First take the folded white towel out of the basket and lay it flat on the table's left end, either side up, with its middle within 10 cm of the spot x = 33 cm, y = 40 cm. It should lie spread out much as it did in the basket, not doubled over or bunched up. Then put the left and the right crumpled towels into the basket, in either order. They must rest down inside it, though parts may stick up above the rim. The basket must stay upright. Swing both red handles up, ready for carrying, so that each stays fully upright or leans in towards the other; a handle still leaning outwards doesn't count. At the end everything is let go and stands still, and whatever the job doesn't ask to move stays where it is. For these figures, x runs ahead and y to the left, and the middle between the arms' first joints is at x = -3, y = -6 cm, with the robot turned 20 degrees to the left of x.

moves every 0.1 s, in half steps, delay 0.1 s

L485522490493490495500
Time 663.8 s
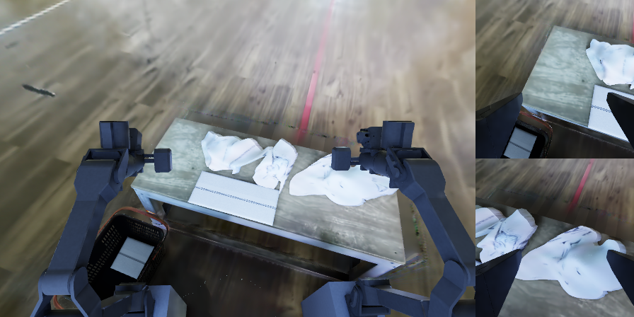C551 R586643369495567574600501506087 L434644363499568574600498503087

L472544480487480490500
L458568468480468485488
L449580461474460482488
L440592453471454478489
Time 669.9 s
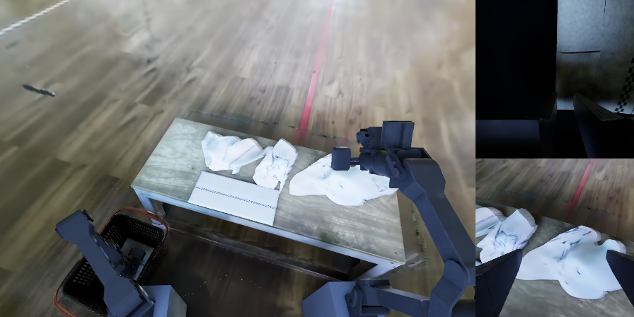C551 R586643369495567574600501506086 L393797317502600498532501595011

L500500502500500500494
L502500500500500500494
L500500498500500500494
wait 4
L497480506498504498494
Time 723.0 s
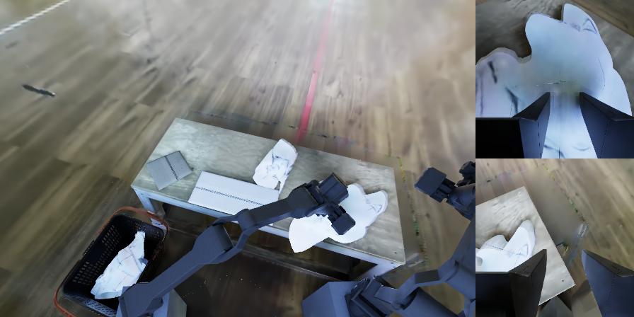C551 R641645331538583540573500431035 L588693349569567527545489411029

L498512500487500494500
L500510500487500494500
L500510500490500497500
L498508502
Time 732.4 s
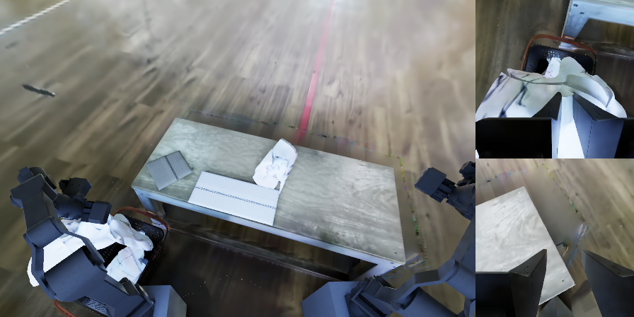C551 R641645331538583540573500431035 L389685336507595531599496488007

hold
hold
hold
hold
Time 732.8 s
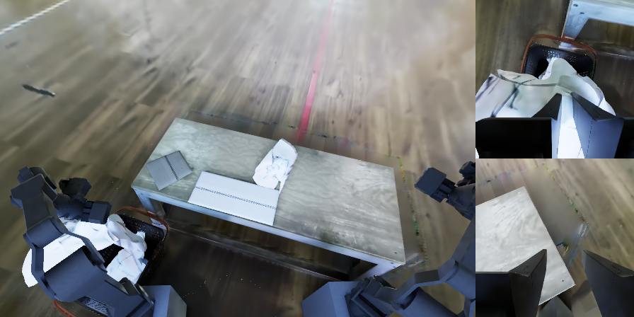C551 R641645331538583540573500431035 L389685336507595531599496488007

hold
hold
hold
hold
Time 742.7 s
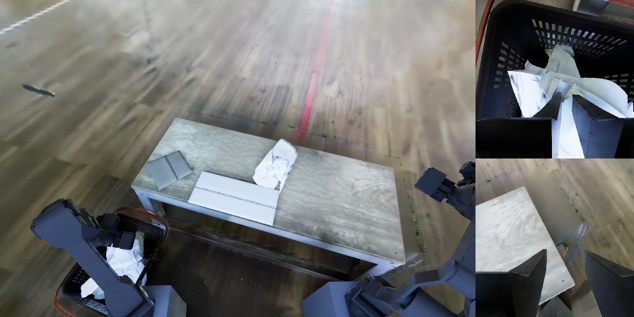C551 R641645331538583540573500431035 L387749340507595531599497488007

L500508500
L500508500
L500508500
L502506502
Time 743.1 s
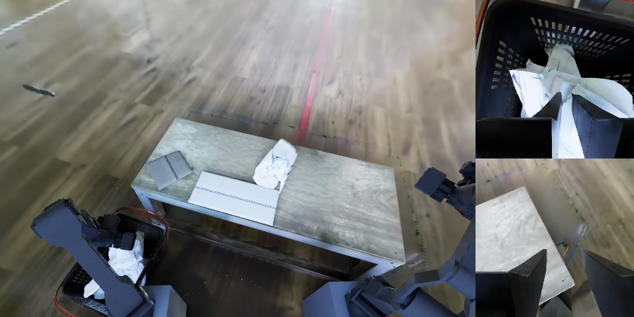C551 R641645331538583540573500431035 L387750340507595531599497488007

L502508502
L502508502
L500510500
L500508500
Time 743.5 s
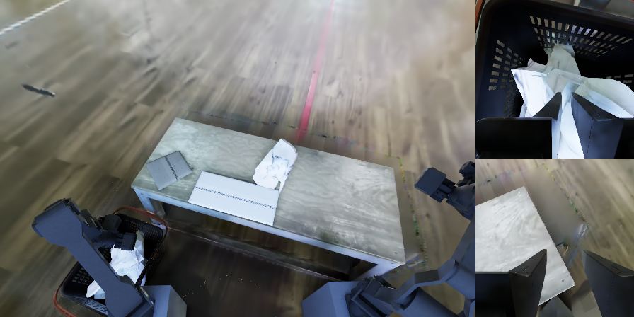C551 R641645331538583540573500431035 L387752340507595531599497488007

L502508498
L502508500
L502508500
L500508500
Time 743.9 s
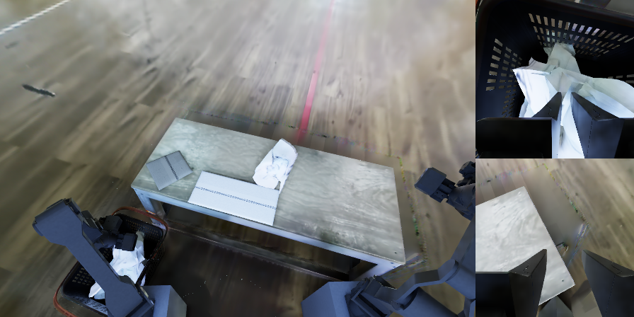C551 R641645331538583540573500431035 L387753340507595531599497488007

L502510500
L502508500
L500506502
L500508502
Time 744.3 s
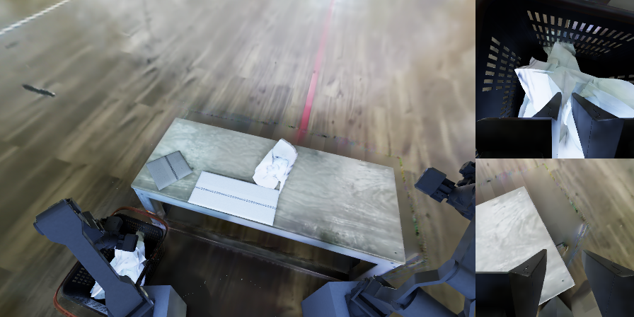C551 R641645331538583540573500431035 L388755340507595531599497488007

L502510500
L502510500
L502508500
L500506500
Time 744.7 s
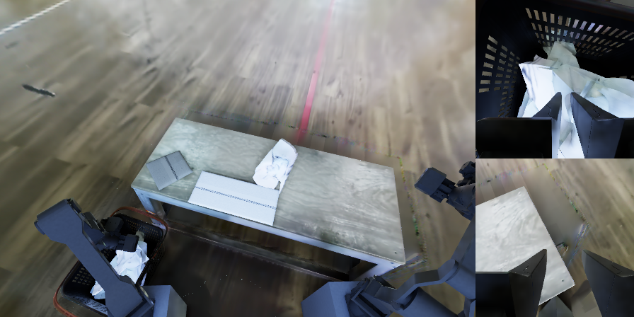C551 R641645331538583540573500431035 L388757340507595531599497488007

L502508500
L502510500
L500510502
L500508498
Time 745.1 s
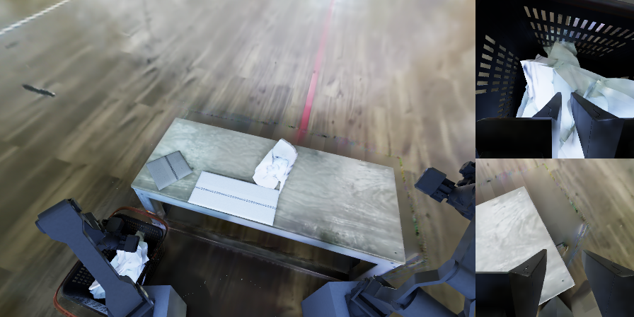C551 R641645331538583540573500431035 L388758340507595531599497487007

L502508500
L502510498
L502510500
L500510500
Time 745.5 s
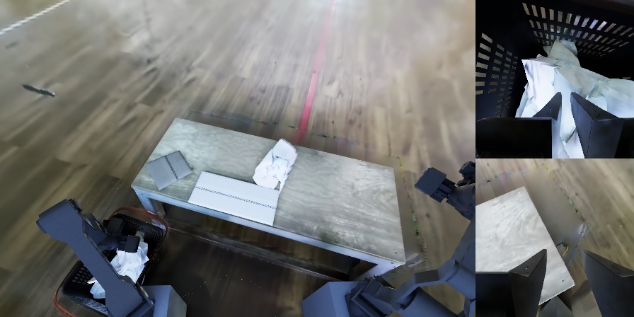C551 R641645331538583540573500431035 L388760340507595531599496488007

L500506500
L500506502
L502508500
L502510500
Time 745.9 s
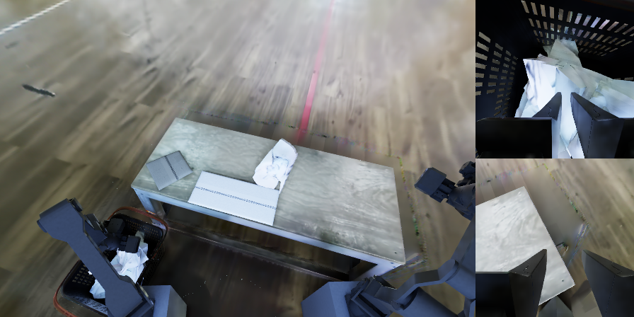C551 R641645331538583540573500431035 L388761341507595531599497488007

L502510500
L502508500
L500508498
L500500500
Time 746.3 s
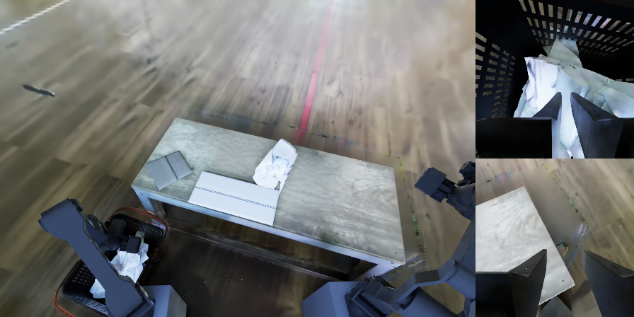C551 R641645331538583540573500431035 L388763341507595531599496488007

L500500500
hold
hold
hold
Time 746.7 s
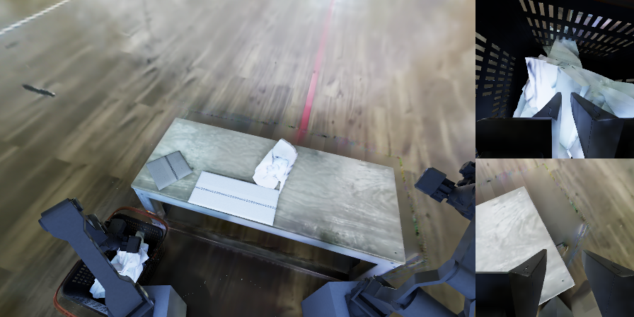C551 R641645331538583540573500431035 L388763341507595531599496488007

hold
hold
hold
hold
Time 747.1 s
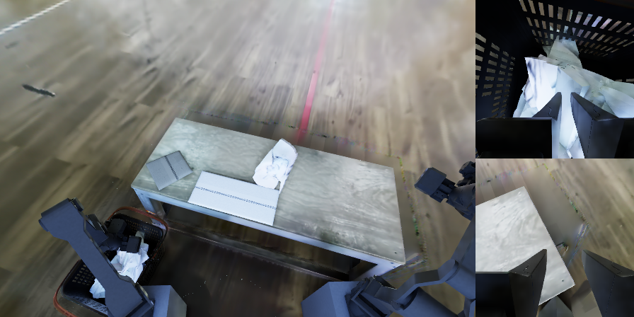C551 R641645331538583540573500431035 L388763341508595531599496488007

hold
L500500500500500500522
L500500500500500500522
L500500500500500500520
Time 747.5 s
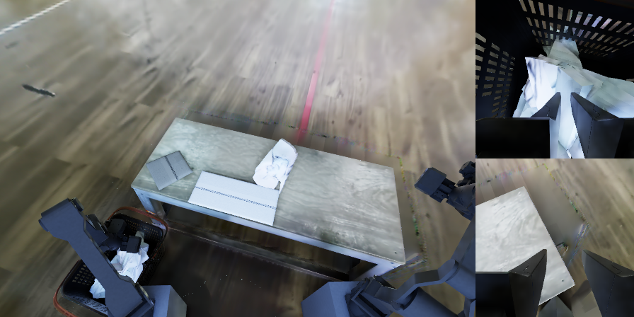C551 R641645331538583540573500431035 L388763341507595531599496488019

hold
hold
hold
L500478500
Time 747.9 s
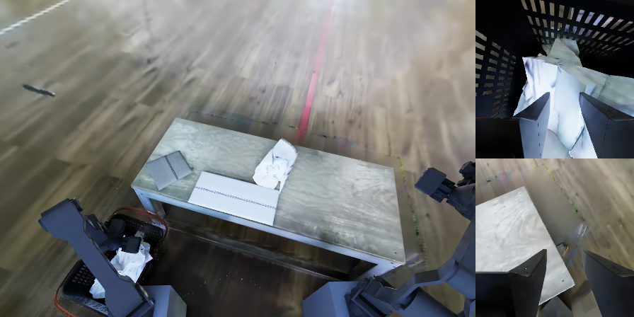C551 R641645331538583540573500431035 L388763341507595531599497488029

L498456500
L492430501
L486414502
L479406507500496498500
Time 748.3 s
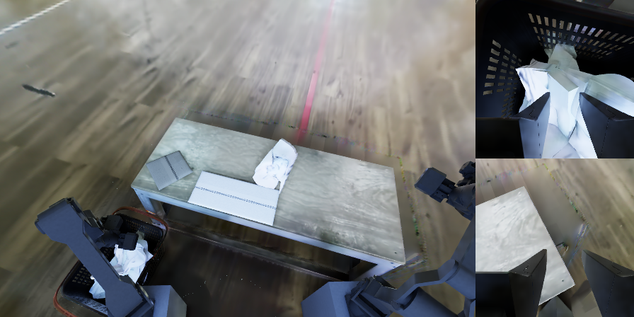C551 R641645331538583540573500431035 L387755341507595531599497488029

L472408510498492498500
L473428517495478493500
L479448519491464489500
L487474522486450482500
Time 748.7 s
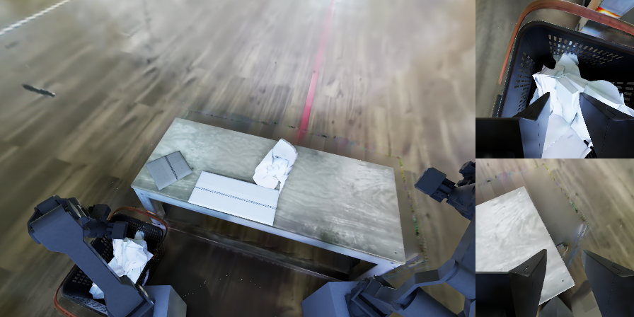C551 R641645331538583540573500431035 L382738343507595530600494494029

L488488529485440480500
L492498529483436477500
L494500529481434477500
L494500529481434475500
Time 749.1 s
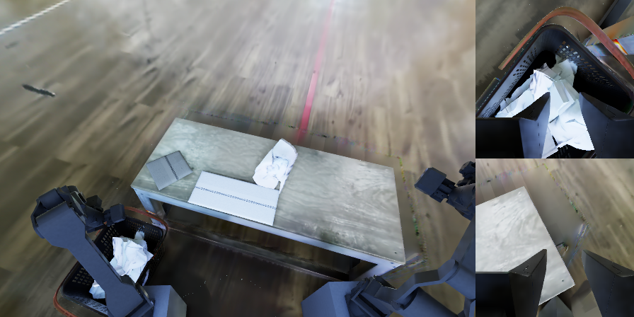C551 R641645331538583540573500431035 L379735350509597521590483539029

L494498531481434477500
L494500531483436477500
L494500531483434477500
L501508535485444480500
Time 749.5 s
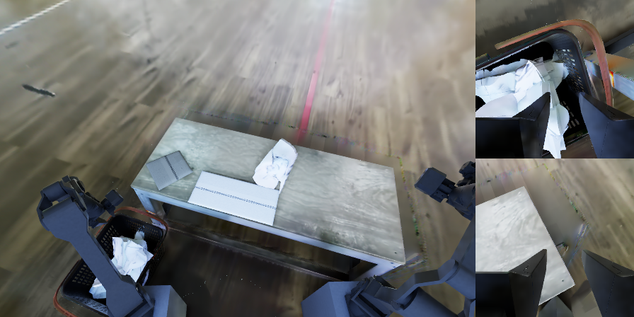C551 R641645331538583540573500431035 L378735356516598512561480577029

L506514541486452482500
L517530551491470489500
L526538558495480493500
L532546563498492498500
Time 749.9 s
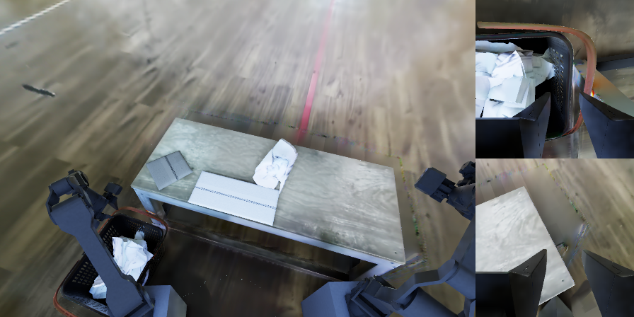C551 R641645331538583540573500431035 L380740364522597509534484593029

L534548563
L527542554
L522534543
L511518524
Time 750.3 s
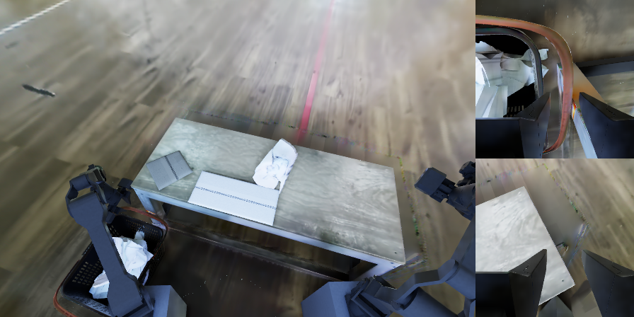C551 R641645331538583540573500431035 L387749375522597509532484593029

L505506507
hold
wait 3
L502512502
L506524503
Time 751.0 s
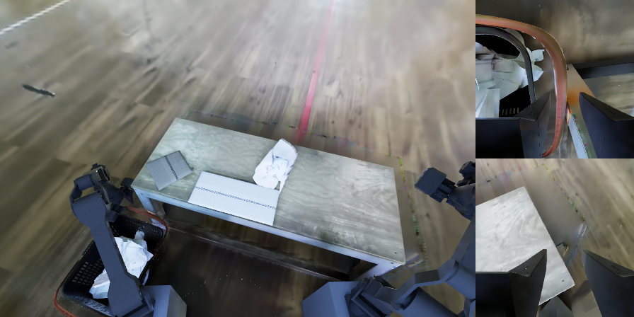C551 R641645331538583540573500431035 L387751377522597509532484594029

L508538503
L510546501
L510548503
L509544505
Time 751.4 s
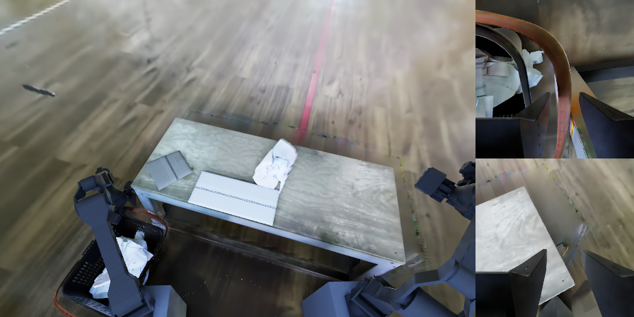C551 R641645331538583540573500431035 L389758377522597509532484593029

L507534505
L506526503
L501512504
L500506500
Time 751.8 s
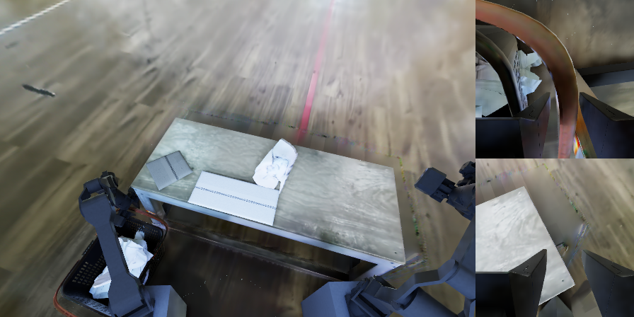C551 R641645331538583540573500431035 L391764378522597509532484593029

hold
hold
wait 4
L500498502500502500476
L500498502500502500476
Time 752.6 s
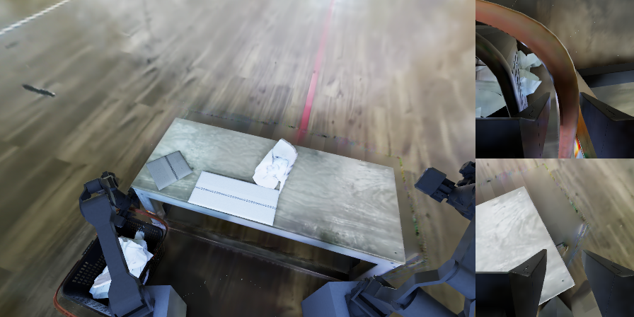C551 R641645331538583540573500431035 L390765378522597509532484593022

L500500500500500500491
L500500500
hold
hold
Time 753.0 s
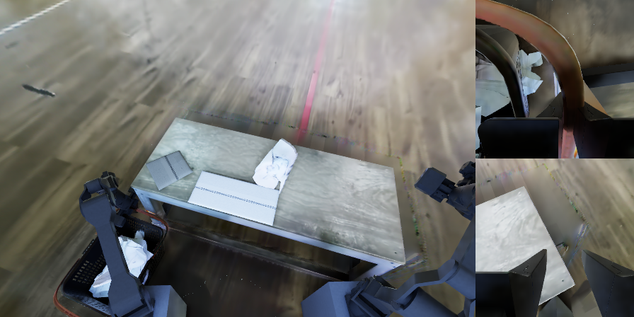C551 R641645331538583540573500431035 L391765378522597509532484594002

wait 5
L500478498
L499456496
L495434489
L492424483
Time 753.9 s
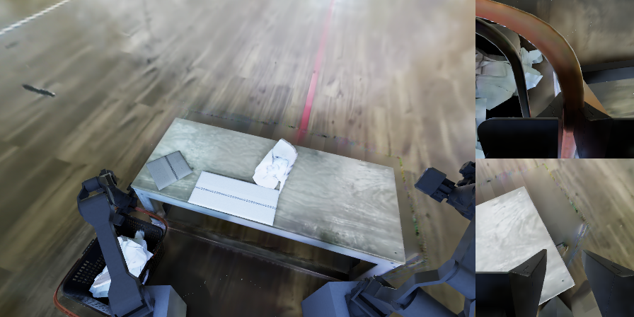C551 R641645331538583540573500431035 L391761378522597509532484594003

L489418474497500504500
L489420466495500507500
L481426459494500511505
L480430453494500513505
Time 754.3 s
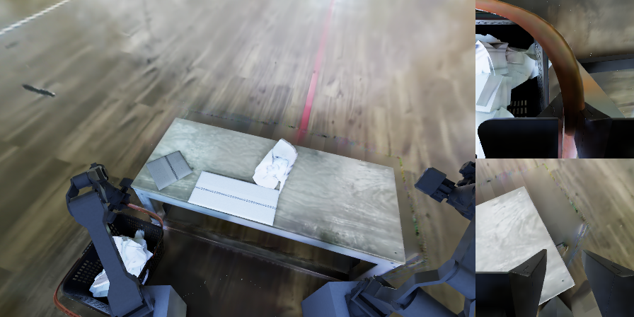C551 R641645331538583540573500431035 L388746373520598507532487594003

L477438444492500515511
L474444440492500515510
L473452432492500515507
L472458427492500515500
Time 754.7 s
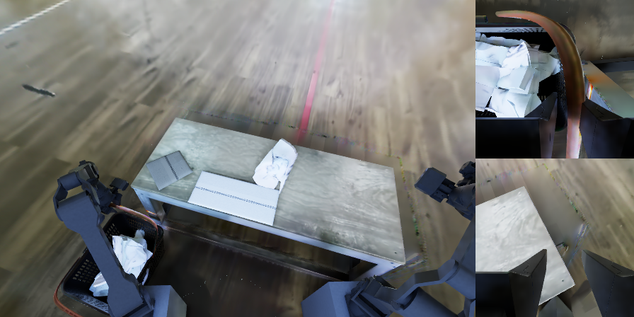C551 R641645331538583540573500431035 L383731362510600502534495594016

L470470423492500511500
L469478421495500509500
L471490421
L469496421
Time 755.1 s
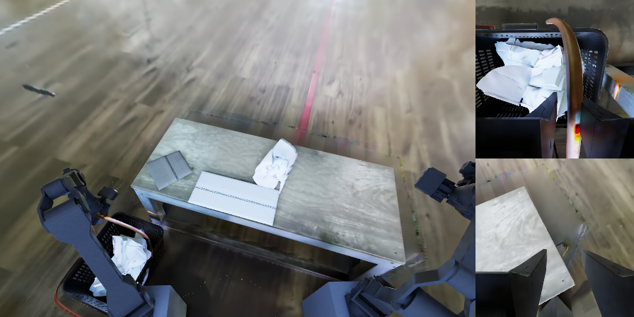C551 R641645331538583540573500431035 L377725346502600498534502594015

L475500434
L479502445
L490502470
L497500490
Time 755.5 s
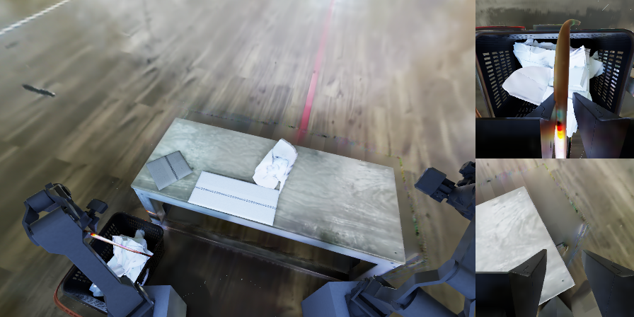C551 R641645331538583540573500431035 L373725334502600498535502594015

hold
hold
hold
L500474500
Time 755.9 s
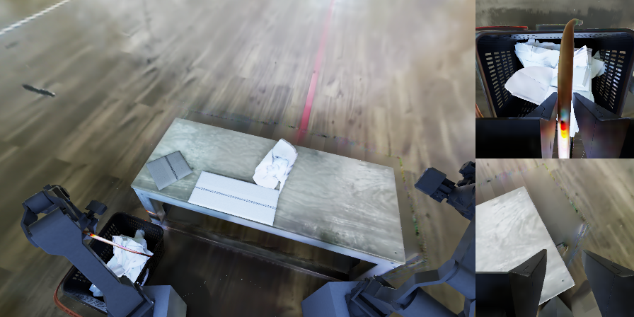C551 R641645331538583540573500431035 L373725334502600498535502594015

L500450500
L502434486
L508430473
L516446442500500500509
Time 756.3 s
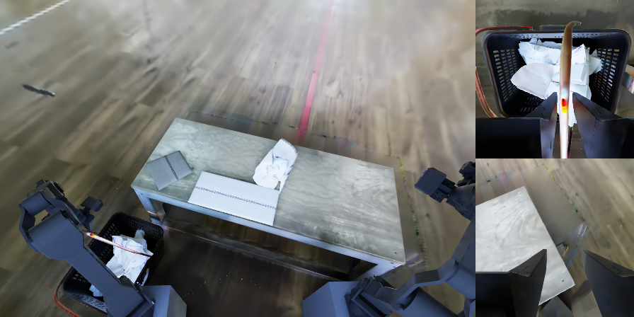C551 R641645331538583540573500431035 L373715332502600498534501594015

L526464417500500500509
L521496394500500500510
L516516385500500500505
L500540383
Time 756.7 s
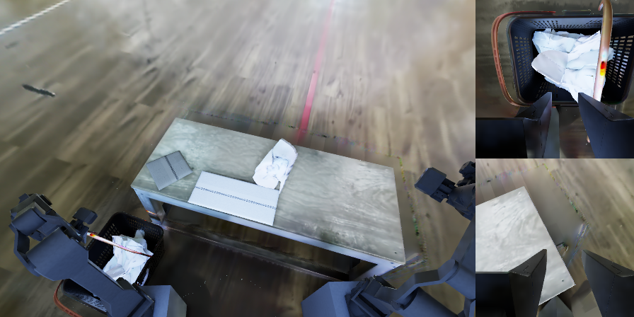C551 R641645331538583540573500431035 L376709315502600498534501594029

L483552389
L472566397
L469576403
L469584415
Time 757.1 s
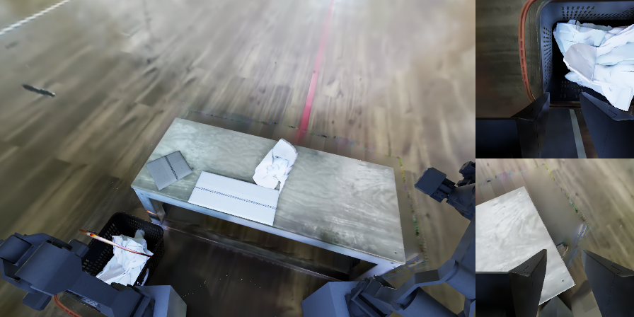C551 R641645331538583540573500431035 L373720293503600499534500594031

L474588428
L479590447
L486592458
L488580468
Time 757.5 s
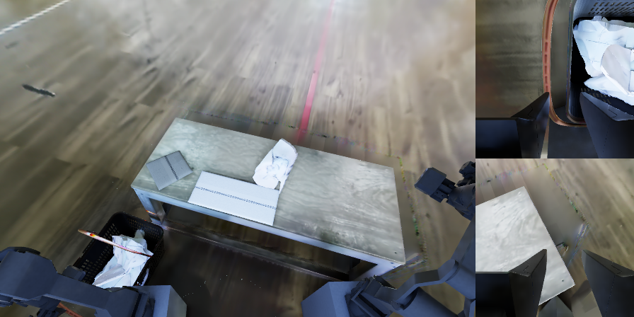C551 R641645331538583540573500431035 L369735281503600500534499594031

L491566475
L494534487
L496510497
hold
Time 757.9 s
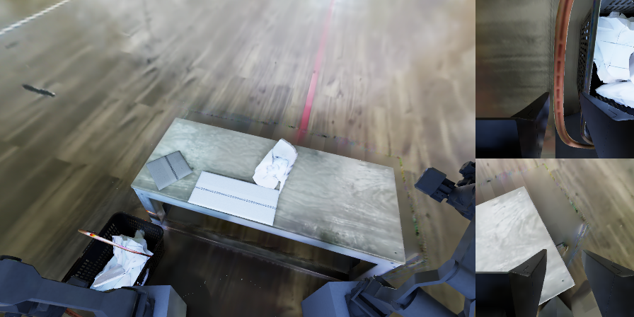C551 R641645331538583540573500431035 L368748276502600500534499594031

hold
hold
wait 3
L498514498
L496526499
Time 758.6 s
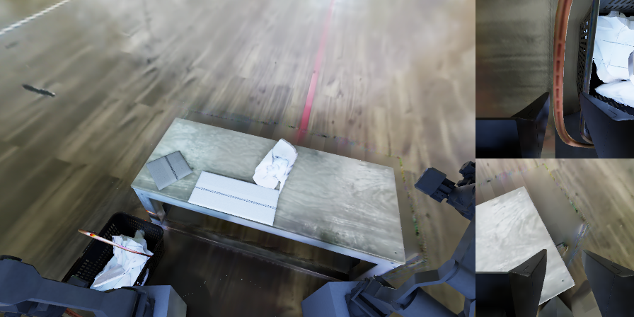C551 R641645331538583540573500431035 L368748277503600500535499594031

L494540501
L492546501
L494548499
L496546499
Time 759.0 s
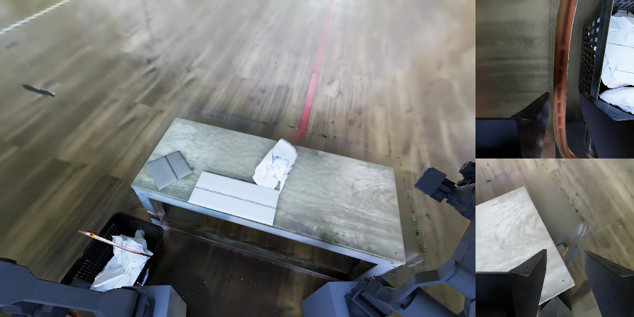C551 R641645331538583540573500431035 L367756277503600500535499594031

L498536500
L498526500
L500514502
L500504500
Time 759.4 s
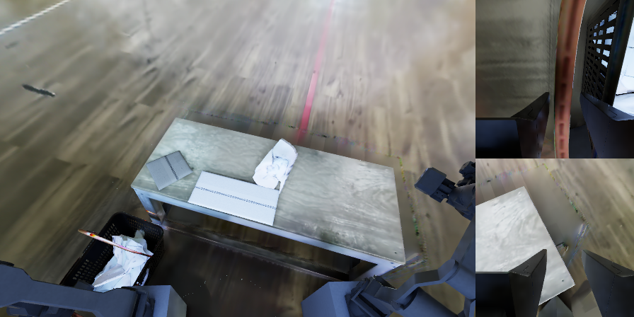C551 R641645331538583540573500431035 L367763276503600500534499594031

hold
hold
L500500500500500500475
L500500500500500500475
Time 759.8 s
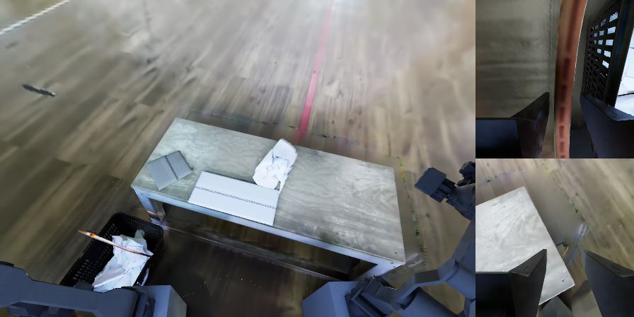C551 R641645331538583540573500431035 L366763276503600500534499594024

L500500500500500500489
hold
hold
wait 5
L502480502
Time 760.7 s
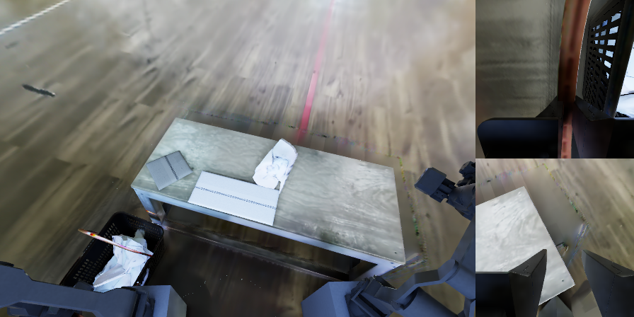C551 R641645331538583540573500431035 L366763276503600500534499594003

L503458505
L504434513
L506422517
L510420528
